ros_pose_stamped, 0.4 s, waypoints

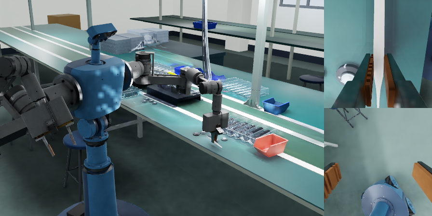R 319 -485 303, 49 3 -87, -54 -77 -33, 68. L 482 364 30, -3 2 -100, -48 -88 0, 9. Base. Camera 1141 -1193 815, -50 80 -34, 85 53 0
right_pose: {position: {x: 0.3186, y: -0.4850, z: 0.3026}, orientation: {x: -0.911, y: 0.323, z: -0.236, w: 0.098}}
right_gripper: {position: 0.0680}
left_pose: {position: {x: 0.4824, y: 0.3644, z: 0.0302}, orientation: {x: -0.968, y: 0.249, z: 0.017, w: 0.007}}
left_gripper: {position: 0.0089}
base: {forward: 0.0000, left: 0.0000, turn_left: 0.000}

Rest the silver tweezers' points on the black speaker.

right_pose: {position: {x: 0.3186, y: -0.4849, z: 0.3026}, orientation: {x: -0.911, y: 0.324, z: -0.236, w: 0.098}}
left_pose: {position: {x: 0.4271, y: 0.3901, z: 0.0294}, orientation: {x: -0.965, y: 0.262, z: 0.028, w: 0.010}}
left_gripper: {position: 0.0037}
